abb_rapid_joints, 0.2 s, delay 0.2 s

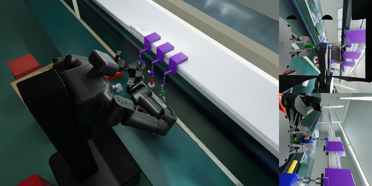R joints -58 -34 90 -128 -53 1 -50, 417 151 301, 73 68 -1, 68 -73 0, 34. L joints 31 49 15 -139 43 21 -16, 412 158 215, 72 -64 -26, -67 -74 -2, 18. Camera -234 -789 1292, 37 54 -76, 82 -57 -1
T_ROB_R: MoveAbsJ [-57.9,-33.9,90.0,-127.8,-52.9,1.0,-50.4], vmax, fine, tool0;
T_ROB_R: g_MoveTo 34.0;
T_ROB_L: MoveAbsJ [31.4,48.8,15.3,-139.3,42.8,21.2,-15.9], vmax, fine, tool0;
T_ROB_L: g_MoveTo 18.0;

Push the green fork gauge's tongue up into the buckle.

T_ROB_R: MoveAbsJ [-57.6,-33.8,89.9,-127.7,-52.4,1.0,-50.6], vmax, fine, tool0;
T_ROB_R: g_MoveTo 26.0;
T_ROB_L: MoveAbsJ [31.1,48.8,15.3,-139.0,42.8,20.8,-16.6], vmax, fine, tool0;
T_ROB_L: g_MoveTo 0.0;
